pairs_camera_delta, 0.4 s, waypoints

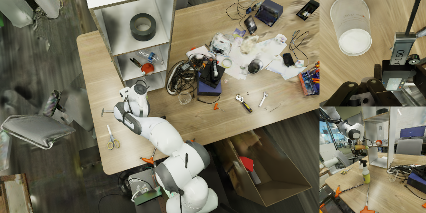R -238 33 1243, -40 34 85, -13 90 -43, 38. Camera 1427, 2 -27 -96

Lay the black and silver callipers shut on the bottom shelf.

position x=+31 y=+10 z=-12 rotation rx=+5.7 ry=+5.9 rz=+21.9 grip=-38
